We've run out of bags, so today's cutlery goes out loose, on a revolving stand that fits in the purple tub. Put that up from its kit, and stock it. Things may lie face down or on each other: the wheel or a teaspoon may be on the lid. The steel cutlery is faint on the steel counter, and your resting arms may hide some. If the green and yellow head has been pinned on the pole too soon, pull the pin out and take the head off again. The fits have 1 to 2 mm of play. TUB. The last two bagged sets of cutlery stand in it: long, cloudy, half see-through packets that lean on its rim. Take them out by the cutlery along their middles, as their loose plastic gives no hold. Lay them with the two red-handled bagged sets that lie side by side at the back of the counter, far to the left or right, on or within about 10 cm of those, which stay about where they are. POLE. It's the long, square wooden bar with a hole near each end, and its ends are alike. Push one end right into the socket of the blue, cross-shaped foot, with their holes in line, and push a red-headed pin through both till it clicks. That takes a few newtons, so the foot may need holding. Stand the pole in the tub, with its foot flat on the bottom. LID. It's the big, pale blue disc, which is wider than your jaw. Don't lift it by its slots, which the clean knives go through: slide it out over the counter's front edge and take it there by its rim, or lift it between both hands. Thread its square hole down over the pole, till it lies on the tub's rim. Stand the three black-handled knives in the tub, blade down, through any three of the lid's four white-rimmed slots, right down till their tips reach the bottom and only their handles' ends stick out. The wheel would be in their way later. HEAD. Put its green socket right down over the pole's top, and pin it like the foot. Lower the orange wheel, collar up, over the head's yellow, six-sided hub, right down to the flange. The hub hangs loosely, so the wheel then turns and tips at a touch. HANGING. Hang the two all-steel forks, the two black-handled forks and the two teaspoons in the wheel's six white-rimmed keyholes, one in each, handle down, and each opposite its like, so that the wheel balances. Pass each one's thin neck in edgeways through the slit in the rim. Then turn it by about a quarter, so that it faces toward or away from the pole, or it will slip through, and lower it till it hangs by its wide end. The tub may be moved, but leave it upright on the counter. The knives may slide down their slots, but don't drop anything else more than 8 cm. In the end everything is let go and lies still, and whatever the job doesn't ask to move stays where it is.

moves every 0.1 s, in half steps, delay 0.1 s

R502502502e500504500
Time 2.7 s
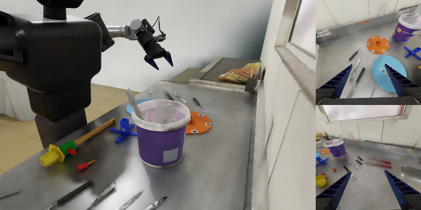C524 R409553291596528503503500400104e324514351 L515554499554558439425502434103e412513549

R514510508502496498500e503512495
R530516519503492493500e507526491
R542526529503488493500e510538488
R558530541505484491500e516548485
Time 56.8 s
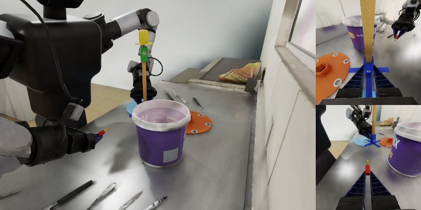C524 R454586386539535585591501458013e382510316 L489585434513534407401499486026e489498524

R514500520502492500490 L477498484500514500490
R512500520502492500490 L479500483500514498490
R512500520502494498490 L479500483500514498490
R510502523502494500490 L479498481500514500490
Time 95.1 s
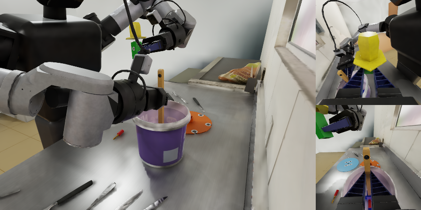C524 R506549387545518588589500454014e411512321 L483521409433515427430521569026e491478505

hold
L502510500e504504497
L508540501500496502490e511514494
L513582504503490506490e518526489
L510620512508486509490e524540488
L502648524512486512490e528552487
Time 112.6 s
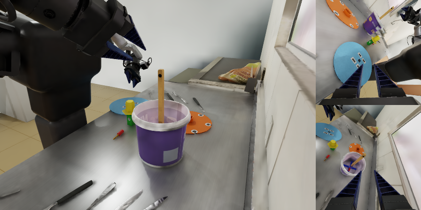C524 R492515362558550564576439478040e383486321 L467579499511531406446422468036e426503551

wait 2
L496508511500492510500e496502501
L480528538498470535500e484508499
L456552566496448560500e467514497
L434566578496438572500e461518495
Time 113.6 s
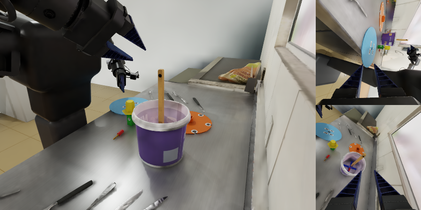C524 R492515362558550564576439478040e383486321 L452593516535541416516409462036e417506550

hold
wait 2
L501512496
L503522493
L503528493
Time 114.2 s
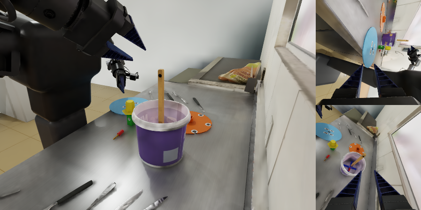C524 R492515362558550564576439478040e383486321 L452595516536541416516409463036e417508550

L503520495
L503520493
L503526491
L502528489
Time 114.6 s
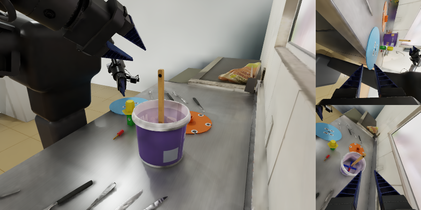C524 R492515362558550564576439478040e383486321 L453600514536541416516409463036e417512550

L501516496
L503510491
L506512485
L508508476
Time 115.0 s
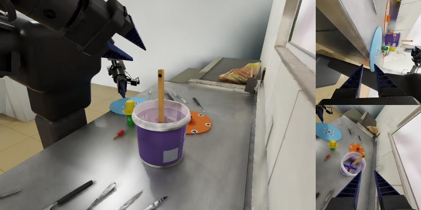C524 R492515362558550564576439478040e383486321 L454603512536541416516409462036e417514550

L508502476
L508498476
L508498478
L506498487500500500464
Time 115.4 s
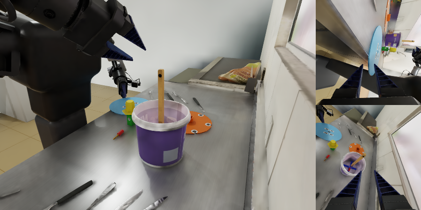C524 R492515362558550564576439478040e383486321 L456604507536541416516409462036e417514550

L501498496500500500464
L500500502500500500479
L500500502500500500490
L498500502500500500490
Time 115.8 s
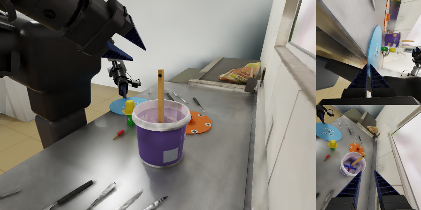C524 R492515362558550564576439478040e383486321 L456604506536540416516409463011e417513550

L498500502500500500490
L500470500
L500440500
L498426500
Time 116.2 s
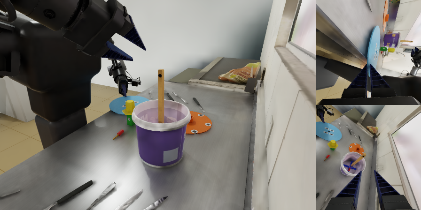C524 R492515362558550564576439478040e383486321 L456600506536540416516409463009e417510550

L498424498500500500492
L498426498500500500493
L498426498500502500494
L503428493498502500500
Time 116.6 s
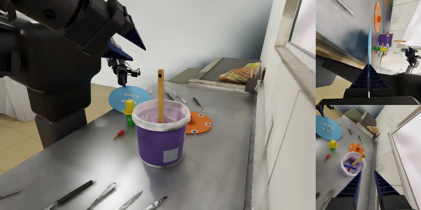C524 R492515362558550564576439478040e383486321 L456584507536541416516409462005e418495548

L510432486496502499500
L522438472491504497500
L532444462489506496497
L535446457487506494497
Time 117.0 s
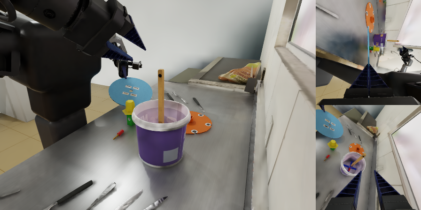C524 R492515362558550564576439478040e383486321 L460571503535537414514407465004e420485545

L535448456486506492497
L537448455488506492497
L537448455489508494497
L535448457487508494497
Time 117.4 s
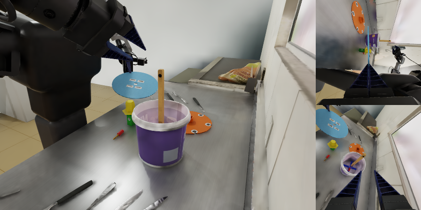C524 R492515362558550564576439478040e383486321 L468560494533528410508404473004e422482544

L537448457487506494497
L535448457487506494497
L535448456489508494497
L535448457489508494497e498506502
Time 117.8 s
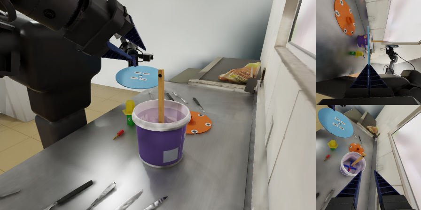C524 R492515362558550564576439478040e383486321 L476550486530519407503402481004e424481544

L535448457486506492497e499512506
L537446457488506490497
L535446456489508494497
L535448456487508494497
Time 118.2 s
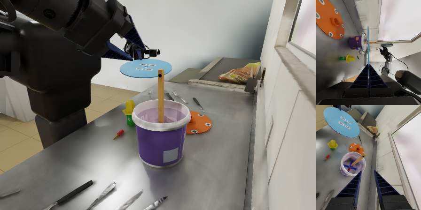C524 R492515362558550564576439478040e383486321 L484539477527510404498401489004e426482545

L535448457486506492497
L535448457488506492497
L533448456489508494497
L533446456487508494497
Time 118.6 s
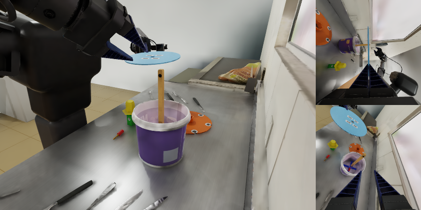C524 R492515362558550564576439478040e383486321 L492529469524501403494400497004e430484547

L533446458486508492497e530522509
L518468475493504495497e515516508
L505488493
hold
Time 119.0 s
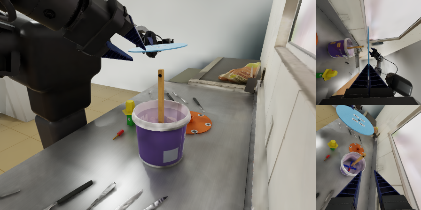C524 R492515362558550564576439478040e383486321 L498521462520494402490401504004e436487548

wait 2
L507496491496502501497e512506502
L524492461492502501497e541516505
L544492424488504502497e579526501
L544490387487510506497e610530491
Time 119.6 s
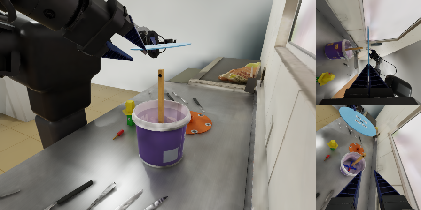C524 R492515362558550564576439478040e383486321 L502520456520490402491401508004e442489548

L535496360493512509497e626524475
L517502347501516508497e626510454
L494512347512518508497e618496440
L479520366517518505497e594482433
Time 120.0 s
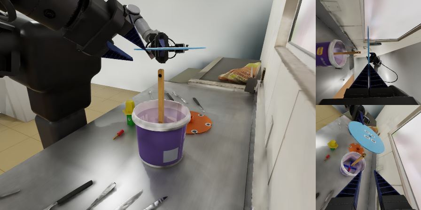C524 R492515362558550564576439478040e383486321 L509521427512490401499401510004e466493541

L470520397516516501497e567480442
L480516441512508500497e536484463
L490504477506504497497e511490484
L495500495
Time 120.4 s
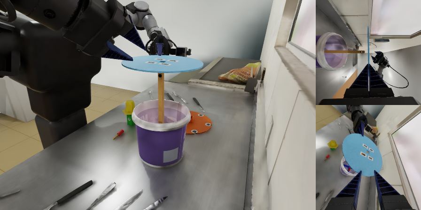C524 R492515362558550564576439478040e383486321 L505524409504500400501400500004e479490531

L500502500
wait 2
L498504500
L498506500500498500497
L496508501
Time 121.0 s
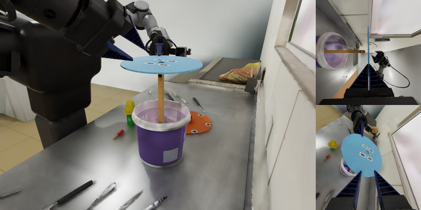C524 R492515362558550564576439478040e383486321 L504524409504500400500400500004e480490531

L494508499500496500497
L498506500
L496506501
L498508500500498500497
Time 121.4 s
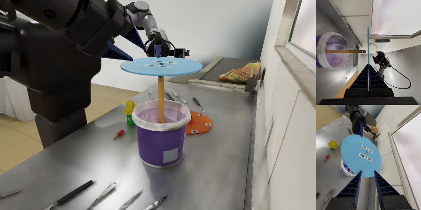C524 R492515362558550564576439478040e383486321 L504525409506500400500400500004e480490531

L496508501
L494508501500498502497
L496506501
L496508501
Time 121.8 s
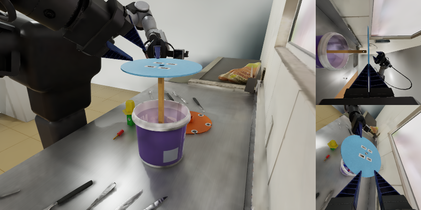C524 R492515362558550564576439478040e383486321 L503527409508500400500400500004e480490531

L500510500
L498508500
L500508500
L500508502
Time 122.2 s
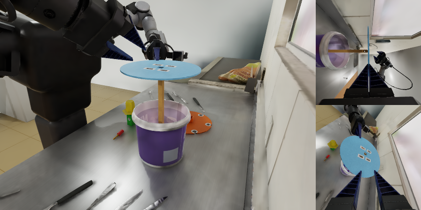C524 R492515362558550564576439478040e383486321 L503528409508500400500400500004e480491531

L500508502
L502508500
L502510500
L502508502
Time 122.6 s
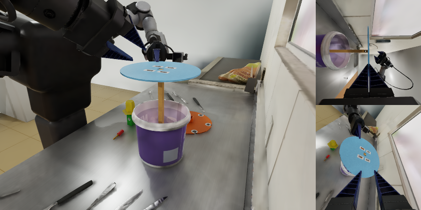C524 R492515362558550564576439478040e383486321 L503529409508500400500400500004e481491530

L502506502
L500502500
hold
hold
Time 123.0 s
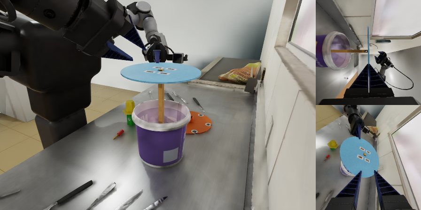C524 R492515362558550564576439478040e383486321 L503530409508500400500400500004e482491530

L500514500
L500526500
L500530502
L500528502
L502528500
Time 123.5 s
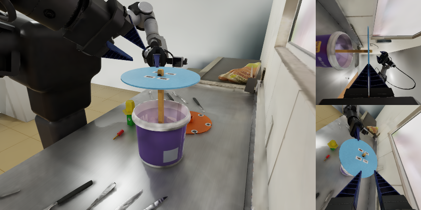C524 R492515362558550564576439478040e383486321 L503534409508500400500400500004e484491527

L502530500
L500530502
L500528502
L500530500
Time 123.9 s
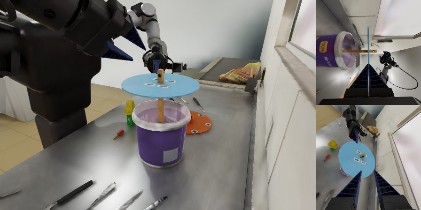C524 R492515362558550564576439478040e383486321 L503540409508500400500400500004e487493524

L500530500
L500532502
L500528502
L500530500
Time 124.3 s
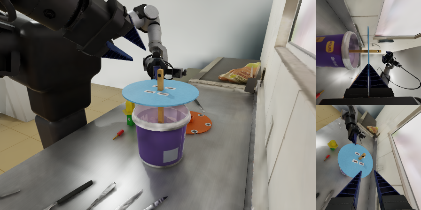C524 R492515362558550564576439478040e383486321 L503546409508499400500400501004e490495521

L500530500
L500530502
L500528502
L500530500
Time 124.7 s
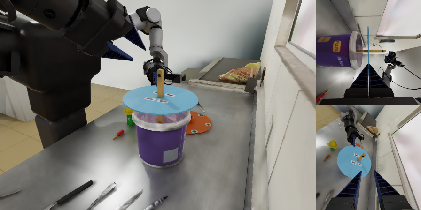C524 R492515362558550564576439478040e383486321 L503552409508500400500400501004e493498518

L500530500
L500528500
L502520500
L502518500
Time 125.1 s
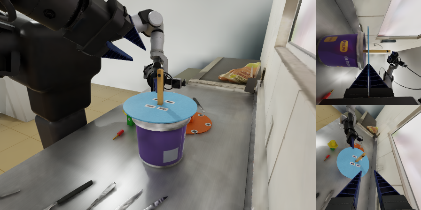C524 R492515362558550564576439478040e383486321 L503557409508500400501400500004e495501515

L500518500
L500516500
L500508500500498500527
L500502500500498500527
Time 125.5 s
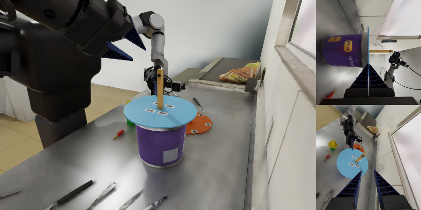C524 R492515362558550564576439478040e383486321 L503561409508500400500400500007e497503513

L498500500500500500518
hold
hold
hold
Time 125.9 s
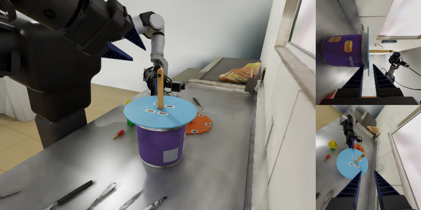C524 R492515362558550564576439478040e383486321 L503561409508500400500400500029e497504513

hold
L499502506
L498502512
L501502516
L500500514
L500500512
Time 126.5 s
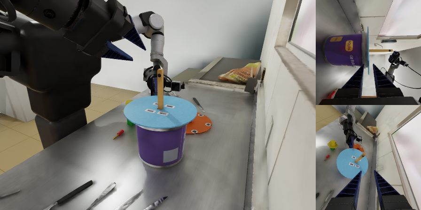C524 R492515362558550564576439478040e383486321 L503561411508500400500400500029e496503515

L498500512
L498500511
L499502508
L499502508
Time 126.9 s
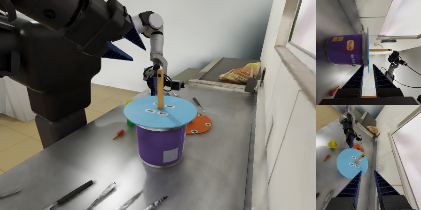C524 R492515362558550564576439478040e383486321 L503561413508500400500400500029e495503516

L499502508
L499500508
L499500508
L499500508
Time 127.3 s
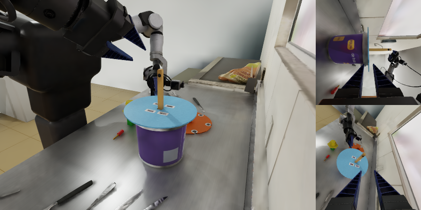C524 R492515362558550564576439478040e383486321 L502561415508500400500400500029e494503517

L499500508
L499500508
L499502508
L499502508
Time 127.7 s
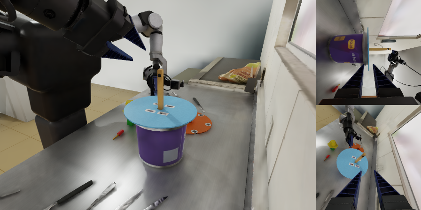C524 R492515362558550564576439478040e383486321 L502561416508500400500400500029e494502518

L499502508
L501500506
hold
hold
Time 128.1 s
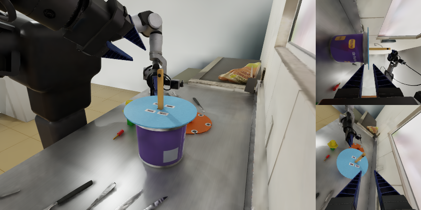C524 R492515362558550564576439478040e384486320 L502561418508500400500400500029e493502519

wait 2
R506532477501508508500e504506497
R515620420507526531500e515522491
R500732358514548558500e528544485
R452812326515560577500e530564483
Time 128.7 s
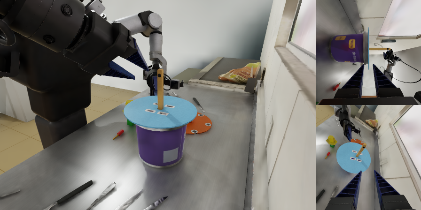C524 R493532351558557558581452465040e386489320 L502561418508500400500400500029e493502519

R452698395508536547500e516542489
R420690410504534546500e509542492
R386718400503540554500e511552492
R379690421500530549500e505546493
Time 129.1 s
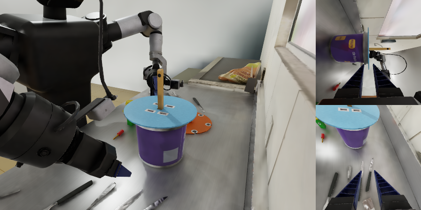C524 R480580326547576545578488438040e390499317 L502561418508500400500400500029e493502519

R450570470499512518500e502518498
R493512495
hold
hold
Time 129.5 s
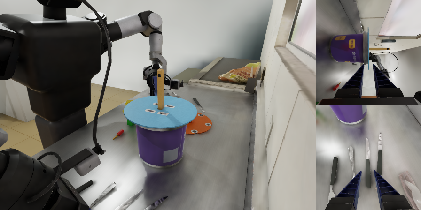C524 R469596319540582541572500431040e390504317 L502561418508500400500400500029e493502519

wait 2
R500512500500502500495
R500522500500502500495
R498526500
R500524500
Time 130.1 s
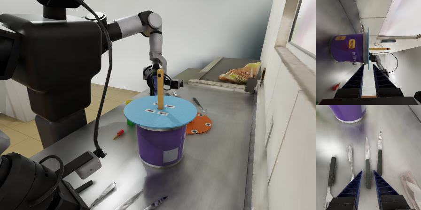C524 R469599319540582541572499431036e391505316 L502561418508500400500400500029e493502519

R500520500
R498516500
R498512498
R498510498
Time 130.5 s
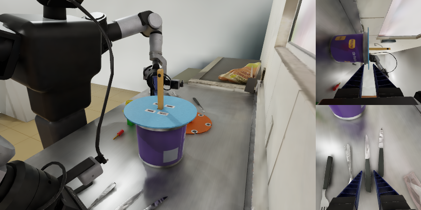C524 R469602319540582541572499431036e392507316 L502561418508500400500400500029e493502519

R498506498500502502465
R498502500500502500464
R500500500500500500479
R498500500500500500485
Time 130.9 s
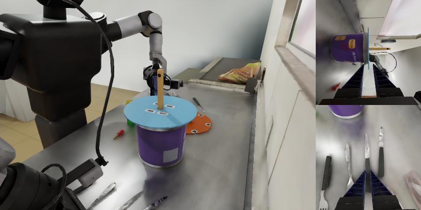C524 R469603319540582541571500430016e392507316 L502561418508500400500400500029e493502519

R500500500500500500485
R500500500500500500485
R500476500
R500450500
R502438500
R502438502
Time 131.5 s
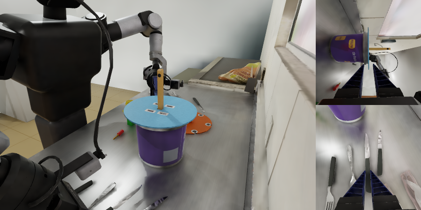C524 R469597319540582540571500430016e390504317 L502561418508500400500400500029e493502519

R502464502
R505486503
hold
hold
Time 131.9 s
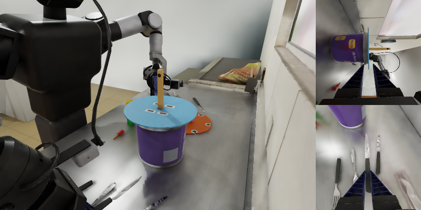C524 R469591319540582541572500430016e388501317 L502561418508500400500400500029e493502519

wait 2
R502500498498500498490e498500500
R503502491493496495490e494502499
R508500485486494490490e486504498
R512498476479492485490e475504498
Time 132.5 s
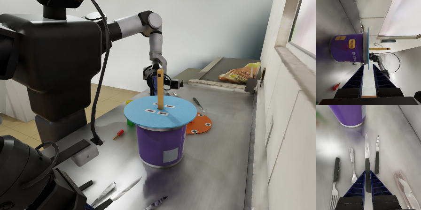C524 R470591318541583538573495432016e387501317 L502561418508500400500400500029e493502519

R517490471474488478490e469502499
R524480463467484473490e464500500
R529466458458482471490e460498503
R536444459454478465490e456492505
